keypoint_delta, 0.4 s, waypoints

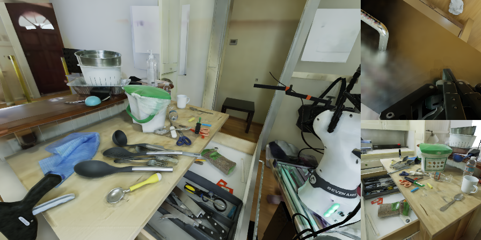R 187 566 149, -42 79 45, -13 44 -89, 0. Camera 440, 2 44 90, 100 -5 0

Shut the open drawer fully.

R429516537482478512481480513
